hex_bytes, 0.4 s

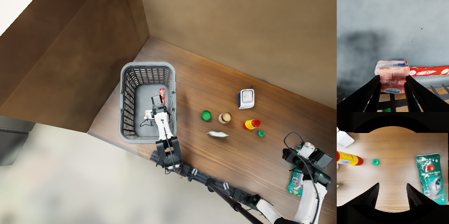R 667 1009 -38, 19 91 36, 89 0 -46, 62. L -39 1150 197, -1 99 12, -6 -12 99, 43. Camera 1199, 0 98 19, 100 0 0

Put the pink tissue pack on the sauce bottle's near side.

80080080080080080065780A80C7CD800800800FFF
